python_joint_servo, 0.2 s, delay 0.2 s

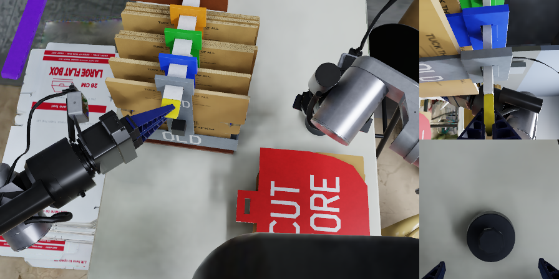R joints -60 -43 56 -85 -43 77 -16, 492 -200 83, 40 -13 -91, -33 -94 -1, 84. L joints -10 67 -33 -113 13 -21 -37, 405 112 277, 63 -77 -3, 0 -4 100, 8. Camera 121 38 891, 36 1 -93, 3 -100 0
right.servo_j([-1.043, -0.752, 0.978, -1.489, -0.757, 1.342, -0.278])
right.gripper.move(0.084)
left.servo_j([-0.177, 1.175, -0.580, -1.966, 0.236, -0.370, -0.638])
left.gripper.move(0.008)

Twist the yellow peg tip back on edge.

right.gripper.move(0.085)
left.servo_j([-0.373, 1.419, -0.705, -2.116, 0.175, -0.148, -0.704])
left.gripper.move(0.000)
